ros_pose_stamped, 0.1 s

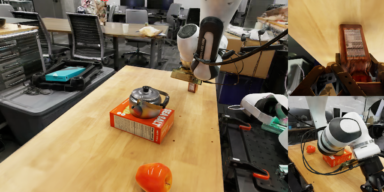R 366 -356 64, -15 -62 -77, 97 -23 0, 43. Camera 346 573 423, 26 -85 -46, -95 -31 4
pose: {position: {x: 0.3658, y: -0.3561, z: 0.0641}, orientation: {x: 0.736, y: 0.585, z: -0.267, w: 0.210}}
gripper: {position: 0.0428}

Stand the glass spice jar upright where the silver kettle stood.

pose: {position: {x: 0.3667, y: -0.3569, z: 0.0611}, orientation: {x: 0.737, y: 0.584, z: -0.268, w: 0.212}}
gripper: {position: 0.0028}
